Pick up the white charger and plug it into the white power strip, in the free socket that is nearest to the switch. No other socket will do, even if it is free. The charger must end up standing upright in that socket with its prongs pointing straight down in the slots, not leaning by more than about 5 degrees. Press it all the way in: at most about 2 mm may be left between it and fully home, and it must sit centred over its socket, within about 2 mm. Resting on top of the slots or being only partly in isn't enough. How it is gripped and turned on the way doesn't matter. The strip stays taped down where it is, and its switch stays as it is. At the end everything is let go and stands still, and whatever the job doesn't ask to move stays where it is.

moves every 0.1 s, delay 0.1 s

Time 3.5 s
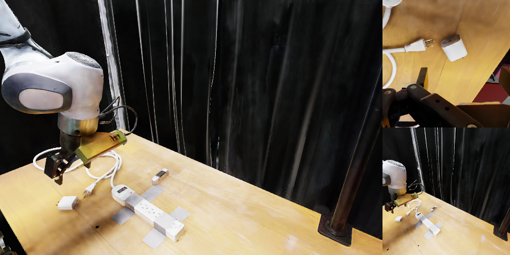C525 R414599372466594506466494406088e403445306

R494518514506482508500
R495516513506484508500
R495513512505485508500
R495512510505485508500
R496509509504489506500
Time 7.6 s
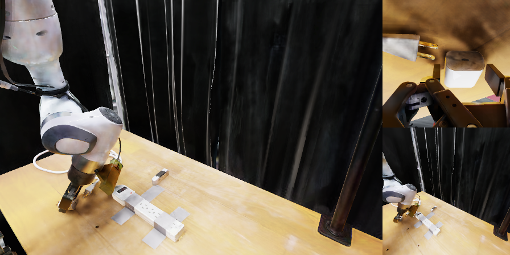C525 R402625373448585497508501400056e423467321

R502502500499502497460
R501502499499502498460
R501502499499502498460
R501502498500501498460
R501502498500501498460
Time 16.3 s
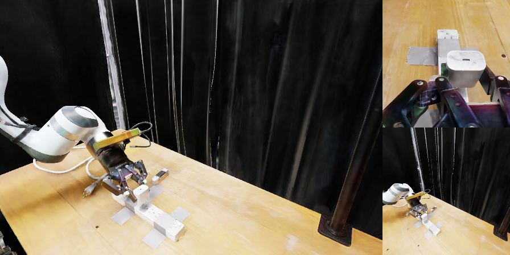C525 R466609366568551447439498420042e360493340

R502506504
R502504502
R501502501
hold
hold
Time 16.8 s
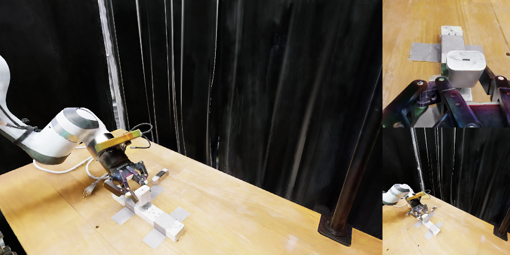C525 R466611366569552449441497419042e361493340

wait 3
R500501500
R500503501
R500503501
R500503501
R500503500
R500503500
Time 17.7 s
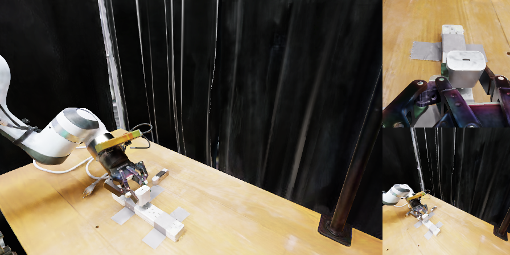C525 R466611367569552449442497419042e361494341

R500503500
R500503500
R500503500
R500504500
R500505499
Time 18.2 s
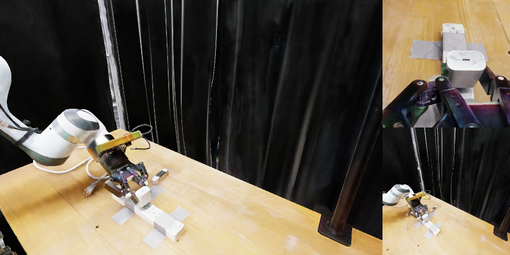C525 R466612367569552449442497419042e361495341

R500507499
R500505500
R499504500
R499503500
R499502500
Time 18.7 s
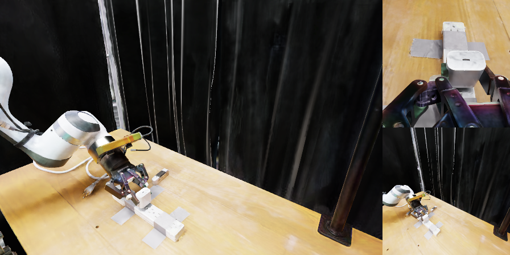C525 R467614367569551449442497419042e362495341

R499502500
R499502500
R499502500
R499502500
R499502500
R499502500
R499502500
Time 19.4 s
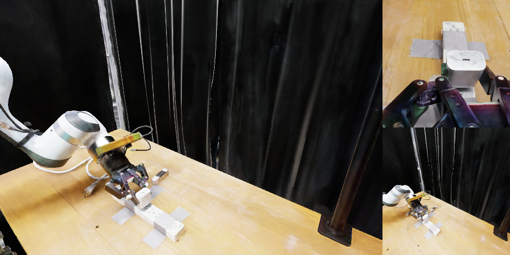C525 R466614367569551449441498419042e361496341

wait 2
R499506500
R499510500
R499513500
R498516500
R498518500
R498521500
R498523500
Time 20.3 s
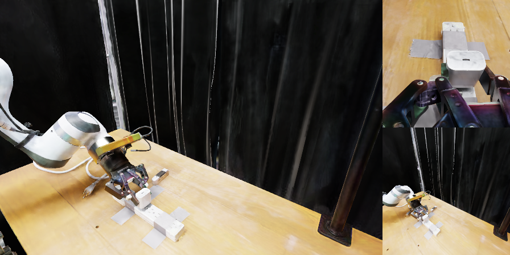C525 R466614367569550448441498419042e361497341

R498525500
R499520500
R499516500
R498515500
R498515500
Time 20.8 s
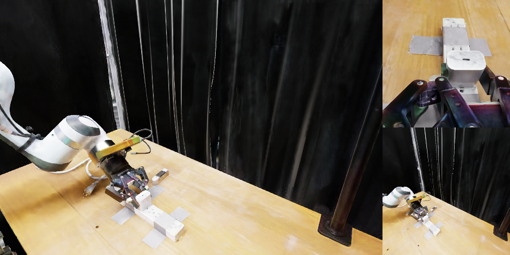C525 R466617367570550448441498419042e361499342

R498515500
R499515500
R498515500
R498515500
R498515500
R499515500
R498515500
R498515500
R498515500
R499508500
R499501500
R499501500501500502528
R499501500501500502528
R499501500501500502528
R500499499501500501521
R501497499501500501513
